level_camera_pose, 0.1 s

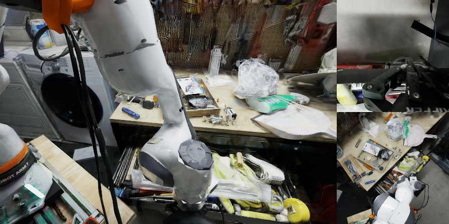R 43 600 218, -2 100 1, -99 -3 15, 0. Camera 438, -1 60 80, 100 1 0
R511650305498600501401497515000

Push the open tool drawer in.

R511652305500600500401500515000
